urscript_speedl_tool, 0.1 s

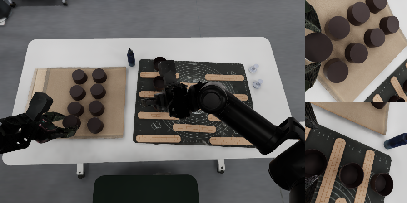R 29 784 334, -28 87 41, 94 15 31, 84. L -293 778 227, 33 86 40, 80 -3 -60, 58. Camera 854, 2 93 38, 100 -2 0

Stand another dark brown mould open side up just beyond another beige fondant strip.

speedl(in_tool([0.022, -0.073, -0.016, 0.48, -0.05, 0.52]), a=5) # right
rq_move(25) # right
speedl(in_tool([0.075, 0.042, 0.000, -0.35, 0.45, -0.30]), a=5) # left
rq_move(125) # left
